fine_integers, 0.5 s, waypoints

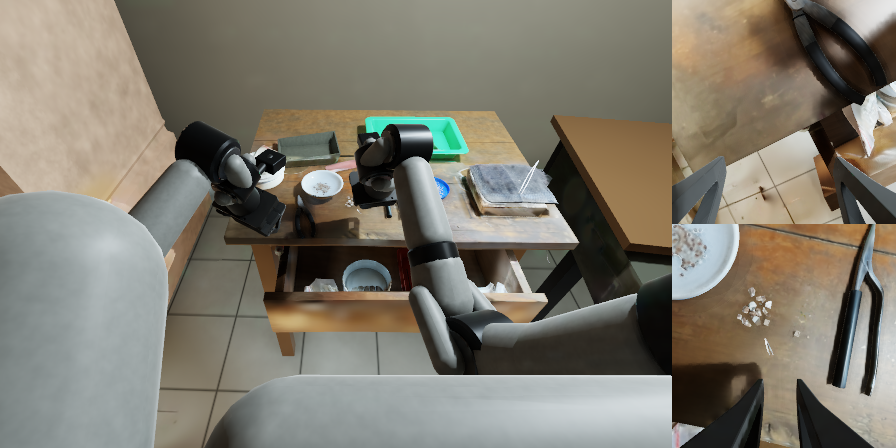R 585 -15 60, 48 10 -87, 19 -98 0, 21. L 521 205 64, 37 -12 -92, -48 -88 -8, 69. Base. Camera 62 57 537, 69 0 -72, 0 -100 0
58515,-1502,5963,-29783,-2877,-7730,2067,52071,20471,6375,29585,-7741,6117,6861,0,0,0

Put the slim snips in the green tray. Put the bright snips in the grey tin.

61697,-5341,6101,-30357,-531,-7877,2128,55588,14009,6240,30808,1265,8007,6964,-1,-22,1
